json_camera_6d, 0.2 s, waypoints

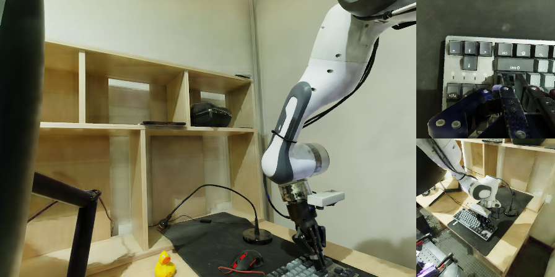R 304 340 547, 20 92 -34, -83 -2 -55, 12. Camera 367, -5 -100 7
{"arm": {"position": [0.304, 0.340, 0.547], "rotation": [0.512, -0.397, -0.762, -0.835, -0.020, -0.551], "gripper": 0.012}}

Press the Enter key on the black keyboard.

{"arm": {"position": [0.308, 0.272, 0.541], "rotation": [0.510, -0.318, -0.799, -0.842, 0.006, -0.540], "gripper": 0.051}}
